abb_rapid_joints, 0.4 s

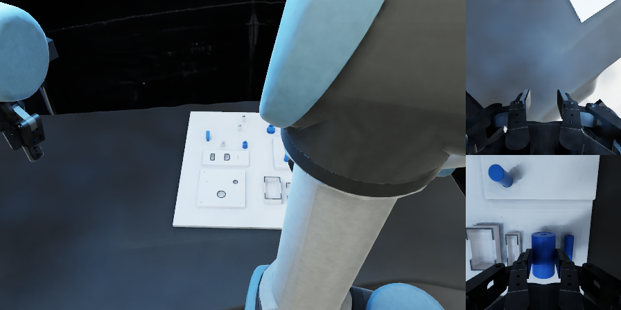R joints -204 -89 140 -141 -90 -13, 378 -269 54, 0 0 -100, -18 -98 0, 30. L joints -205 -117 117 -90 -89 18, 328 247 311, 0 2 -100, -69 -72 -2, 36. Camera -124 0 723, 67 -11 -73, -16 -99 0
T_ROB_R: MoveAbsJ [-203.7,-89.2,140.0,-140.7,-89.9,-13.3], vmax, fine, tool0;
T_ROB_R: g_MoveTo 30.2;
T_ROB_L: MoveAbsJ [-205.0,-117.0,117.0,-89.7,-88.9,18.4], vmax, fine, tool0;
T_ROB_L: g_MoveTo 35.9;

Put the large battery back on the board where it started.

T_ROB_R: MoveAbsJ [-203.5,-87.8,140.4,-142.5,-89.9,-13.6], vmax, fine, tool0;
T_ROB_R: g_MoveTo 0.4;
T_ROB_L: g_MoveTo 35.7;
